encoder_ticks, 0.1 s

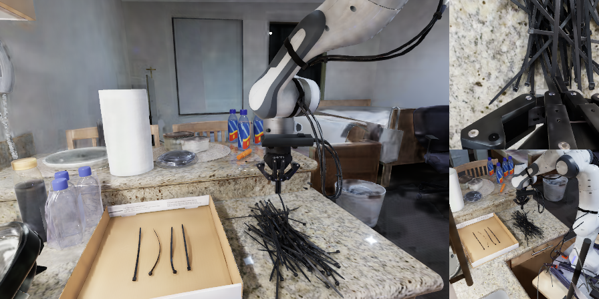R joints 0 15 -3 -119 4 130 23, 560 -25 94, -8 4 -100, 47 88 0, 4. Camera 9 422 394, 87 -43 -24, -45 -90 -2
2048,2217,2010,692,2096,3524,2308,4

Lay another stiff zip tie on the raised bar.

2045,2221,2014,710,2091,3509,2276,0
